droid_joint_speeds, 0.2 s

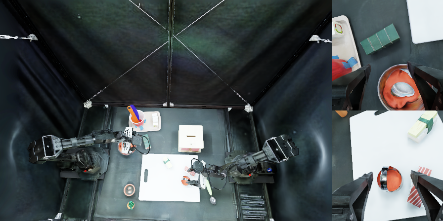R joints 19 -12 62 48 -17 -16, -74 -126 90, -4 78 -62, 95 -15 -26, 60. L joints 26 -21 53 -8 29 40, 125 196 99, 15 -46 -88, -97 11 -22, 60. Camera -225 9 1221, 46 0 -89, 2 -100 1

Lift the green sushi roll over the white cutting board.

[0.00, 0.00, 0.00, 0.00, 0.00, 0.00, 0.00, -0.20, 0.48, -0.51, 0.34, 0.51, 0.55, 0.00]
